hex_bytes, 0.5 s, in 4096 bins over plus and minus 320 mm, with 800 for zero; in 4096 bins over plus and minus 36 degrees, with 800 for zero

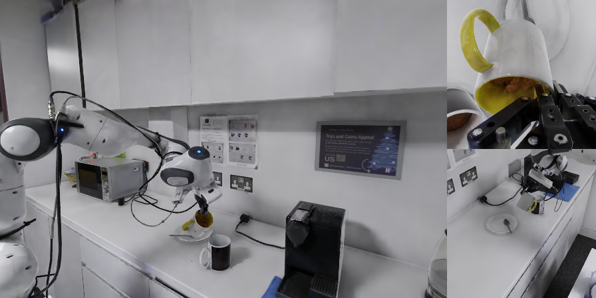R -78 386 899, 1 84 54, 12 -54 84, 8. Camera 559, 0 12 99, 100 0 0

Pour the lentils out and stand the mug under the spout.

7B27F77E27F38108A5FFF
